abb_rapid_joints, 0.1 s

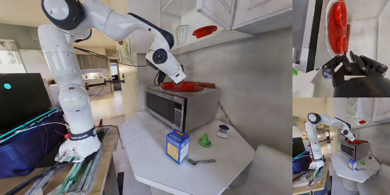R joints 28 -3 -24 -126 99 145 -26, 661 130 431, 69 63 -35, 27 23 94, 22. Camera 300 -513 490, 13 95 -27, 99 -15 -4
MoveAbsJ [28.0,-3.4,-23.7,-125.7,99.2,144.8,-26.0], vmax, fine, tool0;
g_MoveTo 22.3;

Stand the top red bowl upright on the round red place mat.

Stop;
